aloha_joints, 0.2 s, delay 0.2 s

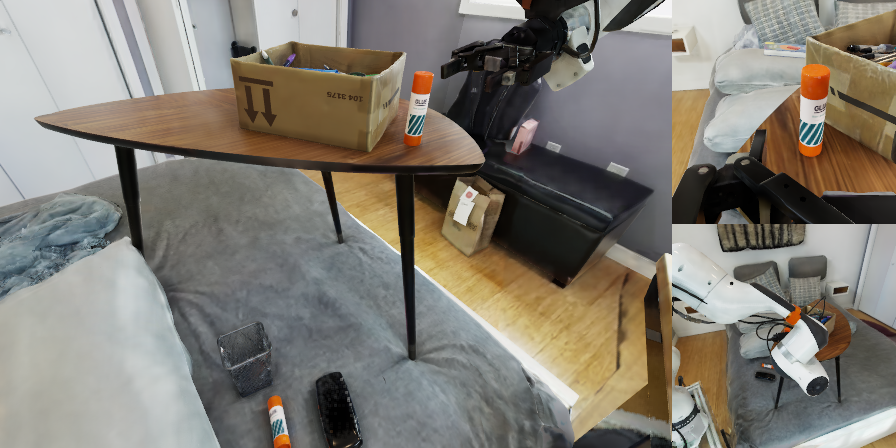R joints -21 5 -15 -132 73 93 43, 504 -61 89, 41 87 -27, 90 -43 -2, 83. Camera 352 477 204, 46 -65 -61, -80 -59 2
[-0.373, 0.096, -0.265, -2.303, 1.267, 1.615, 0.756, 0.99]

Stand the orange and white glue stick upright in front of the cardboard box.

done
